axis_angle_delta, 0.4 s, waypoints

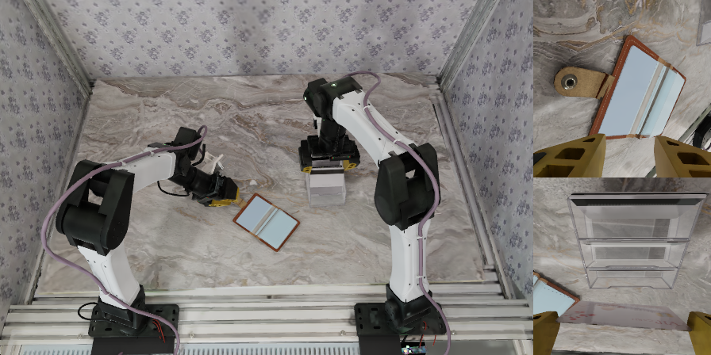R 345 -154 124, -11 -2 -99, 7 -100 1, 84. L 287 89 61, -10 -70 -71, -9 -70 71, 29. Camera -166 -7 970, 50 0 -87, 0 -100 -1

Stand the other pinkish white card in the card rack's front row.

right position: 0.2 0.0 0.0; rotation: 0.15 -0.97 0.16 3.0; gripper: 8.1
left position: 0.0 -0.1 0.0; rotation: 0.94 0.28 0.19 0.6; gripper: 2.8
